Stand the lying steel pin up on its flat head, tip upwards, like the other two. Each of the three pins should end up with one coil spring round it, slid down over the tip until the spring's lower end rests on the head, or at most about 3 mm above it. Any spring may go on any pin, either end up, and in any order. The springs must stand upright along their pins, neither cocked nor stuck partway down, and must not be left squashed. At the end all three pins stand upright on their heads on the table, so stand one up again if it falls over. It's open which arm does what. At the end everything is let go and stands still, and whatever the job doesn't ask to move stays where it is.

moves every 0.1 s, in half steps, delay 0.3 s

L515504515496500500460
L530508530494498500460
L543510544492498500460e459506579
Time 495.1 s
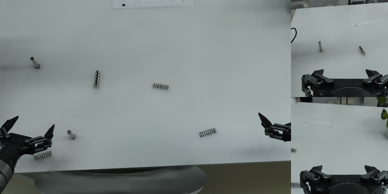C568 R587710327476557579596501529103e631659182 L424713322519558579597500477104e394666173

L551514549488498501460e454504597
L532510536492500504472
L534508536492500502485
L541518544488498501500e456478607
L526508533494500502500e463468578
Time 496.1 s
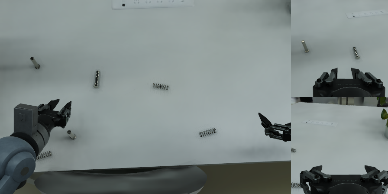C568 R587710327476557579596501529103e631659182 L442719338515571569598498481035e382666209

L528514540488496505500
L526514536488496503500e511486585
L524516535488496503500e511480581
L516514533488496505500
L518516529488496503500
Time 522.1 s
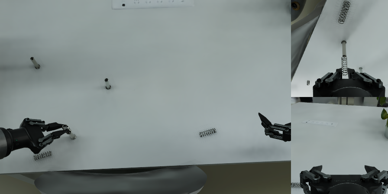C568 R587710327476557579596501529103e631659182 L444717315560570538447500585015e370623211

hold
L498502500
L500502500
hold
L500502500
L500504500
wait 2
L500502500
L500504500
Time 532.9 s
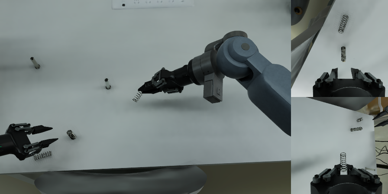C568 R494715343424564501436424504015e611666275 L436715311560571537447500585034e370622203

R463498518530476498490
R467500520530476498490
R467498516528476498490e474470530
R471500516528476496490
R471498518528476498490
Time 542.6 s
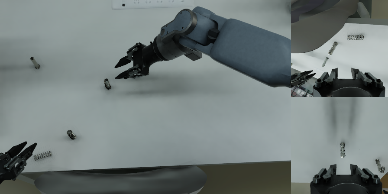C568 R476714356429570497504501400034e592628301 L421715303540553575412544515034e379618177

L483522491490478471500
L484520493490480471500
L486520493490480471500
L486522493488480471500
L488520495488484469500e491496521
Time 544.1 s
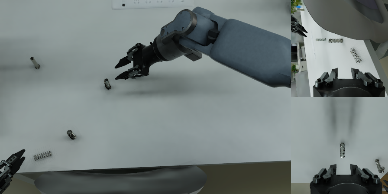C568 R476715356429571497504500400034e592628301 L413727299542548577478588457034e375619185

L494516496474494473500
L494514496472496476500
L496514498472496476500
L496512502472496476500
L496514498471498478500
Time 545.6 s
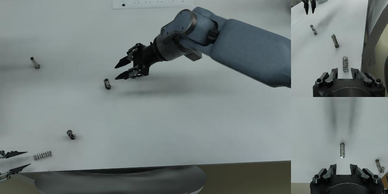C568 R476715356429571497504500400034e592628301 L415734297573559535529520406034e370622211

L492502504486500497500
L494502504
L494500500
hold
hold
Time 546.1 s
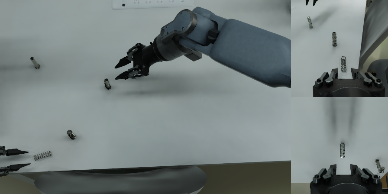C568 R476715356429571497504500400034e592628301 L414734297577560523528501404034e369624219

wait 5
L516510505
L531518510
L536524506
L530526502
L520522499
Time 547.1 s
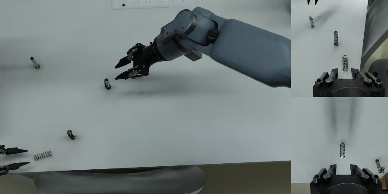C568 R476715356429571497504500400034e592628301 L415735299576560524529501404034e370625220

L516516497
L508508496500500500467
L506504496500500500467
L504502496500500498478
L504502496500500498486
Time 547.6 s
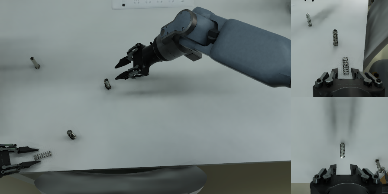C568 R476715356429571497504500400034e592628301 L420739300576560524529501404028e370626224

L502502496498500500486
L502500498500500500486
L500476504506502506490
L499452512513504509490
L501430546521508515490
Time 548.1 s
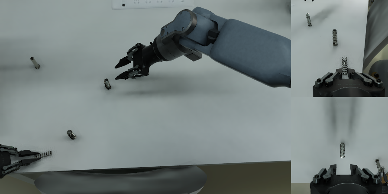C568 R476715356429571497504500400034e592628301 L421740300577560524529501404015e370626223

L502426566527512520490
L501434576527510520490
L498452568523510519490
L499468554519508515490
L497472558519508517490
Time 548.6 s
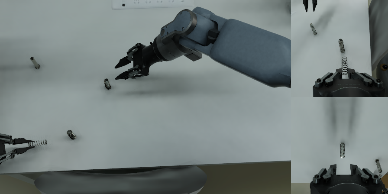C568 R476715356429571497504500400034e592628301 L419728308569567528521519404015e369623216

L496474564519512521490
L501474556515510515490
L497478554515508517490
L490482563519510523490
L501480552515508515490
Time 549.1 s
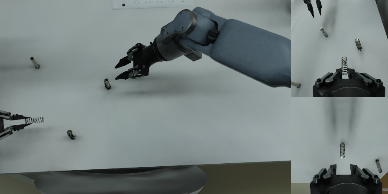C568 R476715356429571497504500400034e592628301 L417721323560572534508538408015e369623218

L499484548515510517490e501512520
L492486561518514525490e504514526
L498484570520516527490
L492488567520514527490
L492488563518514529490
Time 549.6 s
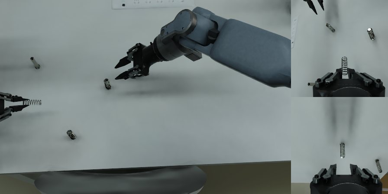C568 R476715356429571497504500400034e592628301 L415717337550577540491550414015e370624224

L492488563518516529490
L496488560516518529490
L493490555514516531490
L495490554514516531490
L497492550514516529490
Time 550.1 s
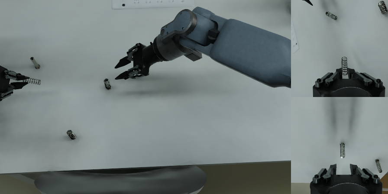C568 R476715356429571497504500400034e592628301 L412716354533582547461557428015e371625234

L497494544512516529490
L494498540510518531490
L496498536508518534490e510512531
L496500532508516532490e510514527
L503500518505510516490
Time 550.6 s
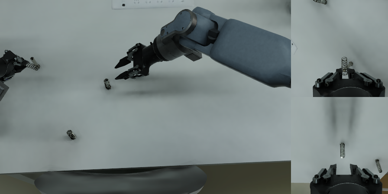C568 R476715356429571497504500400034e592628301 L411715365518584552437550441015e374625242

L505502514503510518490
L499502518504514526490
L509500515503512518490
L503500512501510518490
L499502512501512524490
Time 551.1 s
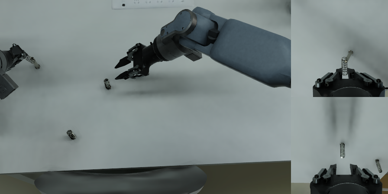C568 R476715356429571497504500400034e592628301 L409715371504583555420535452015e376627248

L507500514501512520490
L503502510501512524490
L501504510500516532490
L508504506500516528490
L506502504499514524490
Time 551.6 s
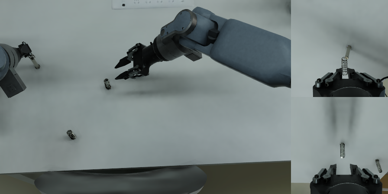C568 R476715356429571497504500400034e592628301 L408716375493582557410519461015e378627254

L502502500499506514490
L508500500
hold
Le498508496
Le498508496
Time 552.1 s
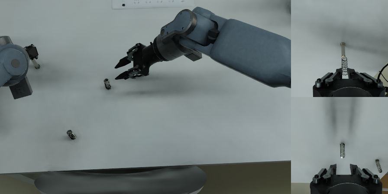C568 R476715356429571497504500400034e592628301 L408717376482580557404500470015e380626258

hold
hold
hold
hold
L500504500
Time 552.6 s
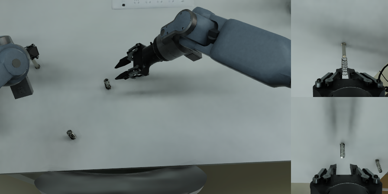C568 R476715356429571497504500400034e592628301 L408716376482580557404500470015e380627258

L500506498
L500506498
hold
hold
L500502502
hold
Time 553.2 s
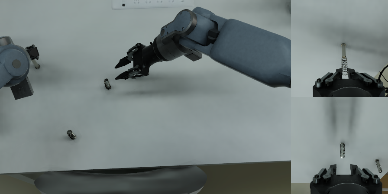C568 R476715356429571497504500400034e592628301 L409717376482580557404500470015e380627258

L500502500
L500502502
hold
L500502502
hold
L500502500
L500502500
L500504500
hold
L500504498
L498504500
L500508500
L500510498
L500506498
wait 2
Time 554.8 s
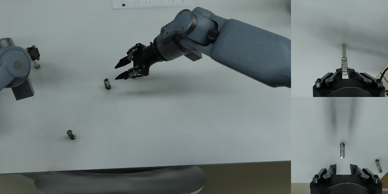C568 R476715356429571497504500400034e592628301 L409719376482580558404500470015e381628258

hold
L500518500500500498490
L498534500
L496528496
L498522498
L500522502
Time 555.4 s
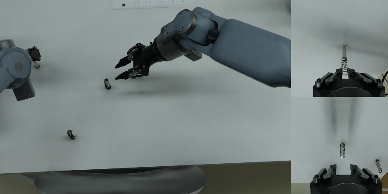C568 R476715356429571497504500400034e592628301 L409721376483580558404501471015e381629259

L500528498
L498520498
L500516500
L500514500
L500516498
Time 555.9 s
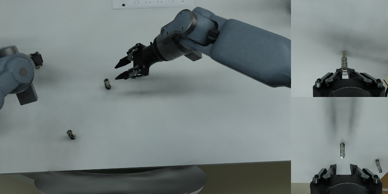C568 R476715356429571497504500400034e592628301 L409727376483580558404501471015e382631260

L498516498
L498512500
L498508500500500498520
L500504500502500498520
L498502498500500500517
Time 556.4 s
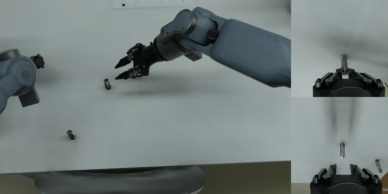C568 R476715356429571497504500400034e592628301 L408731376483580558404501471015e382632261

L500502498500500500505
hold
hold
L503482490500500500537
L505462482500500500537
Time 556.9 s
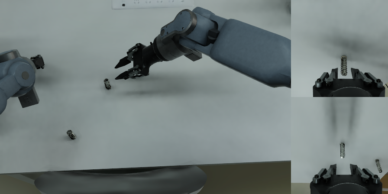C568 R476715356429571497504500400034e592628301 L408732376484580558404502471034e382632260

L511434477500502500526
L516418471500502500508
L517424475
L517436479
L511466487
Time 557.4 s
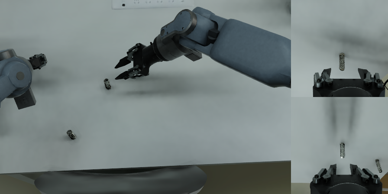C568 R476715356429571497504500400034e592628301 L409721371483580557405501470070e379629256

L506486498
hold
hold
hold
hold
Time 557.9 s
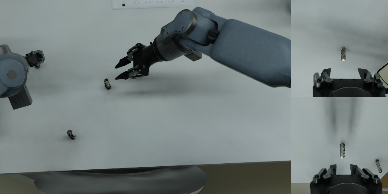C568 R476715356429571497504500400034e592628301 L411713368483580558404501471070e377626252

hold
hold
hold
hold
hold
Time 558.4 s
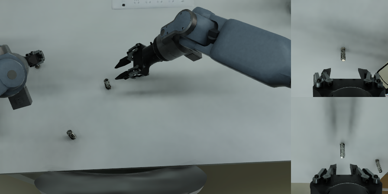C568 R476715356429571497504500400034e592628301 L411713368483580558404501471070e377626252

hold
hold
hold
hold
hold
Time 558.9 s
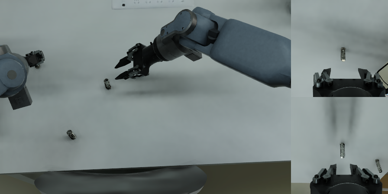C568 R476715356429571497504500400034e592628301 L411713368483580558404501471070e377626252

done
